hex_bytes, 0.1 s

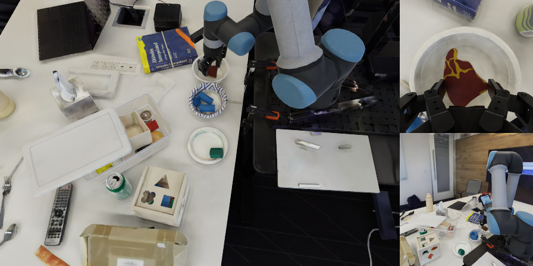R 52 907 760, 0 100 1, 75 -1 66, 62. Camera 964, 0 89 45, 100 0 0

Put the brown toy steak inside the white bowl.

801800829800800800BC3
